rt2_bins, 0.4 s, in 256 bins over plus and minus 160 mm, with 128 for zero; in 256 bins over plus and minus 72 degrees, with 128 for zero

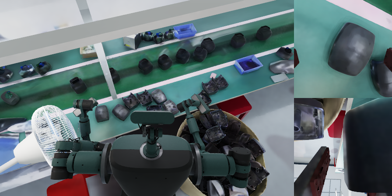R 502 -446 48, 29 -66 -70, 90 44 -4, 26. L 404 425 144, 30 2 -95, 63 -76 19, 86. Camera -103 18 1305, 46 0 -89, 2 -100 0

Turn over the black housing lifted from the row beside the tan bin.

0 127 129 131 128 128 128 180 128 128 128 128 128 128 0
